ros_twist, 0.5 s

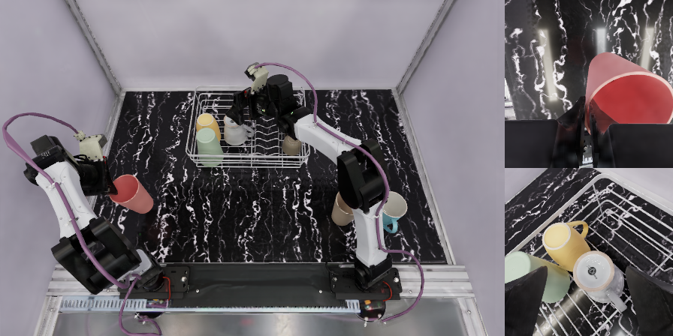R 491 62 198, 59 75 -31, 72 -66 -23, 87. L 215 414 165, 45 -17 -88, 0 -98 20, 5. Camera -174 12 952, 50 1 -86, 0 -100 -1

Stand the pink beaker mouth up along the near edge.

right_twist: {linear: {x: 0.015, y: 0.016, z: -0.016}, angular: {x: -0.13, y: -0.08, z: 0.06}}
right_gripper: {position: 0.088}
left_twist: {linear: {x: -0.006, y: 0.016, z: -0.026}, angular: {x: 0.18, y: 0.01, z: -0.01}}
left_gripper: {position: 0.000}
